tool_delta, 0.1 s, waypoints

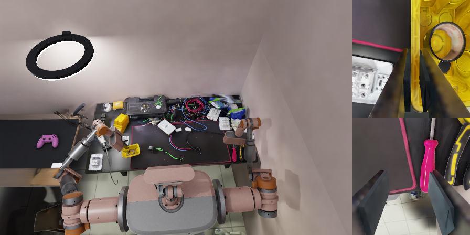R 354 1250 583, 0 100 0, 100 0 -9, 36. L -345 1253 585, 37 93 -6, 26 -16 -95, 6. Camera 1353, -1 84 55, 100 1 0

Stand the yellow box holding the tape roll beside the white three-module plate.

R499499500500500501499 L437502488494497516494
